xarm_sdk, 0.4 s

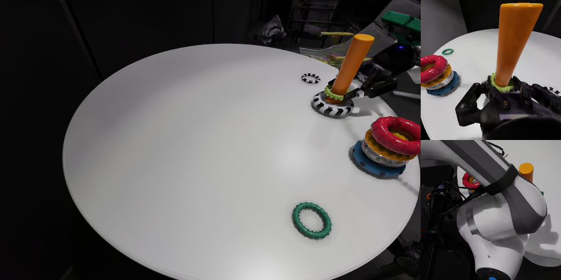R 570 4 56, 19 85 -50, 97 -24 -3, 64. Camera 282 515 359, 63 -28 -72, -42 -91 -1
arm.set_servo_cartesian([570.0, 3.7, 56.1, -176.6, -60.0, 73.3])
arm.set_gripper_position(623)

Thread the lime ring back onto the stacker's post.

arm.set_servo_cartesian([563.6, -2.4, 38.5, -179.6, -59.6, 75.6])
arm.set_gripper_position(435)
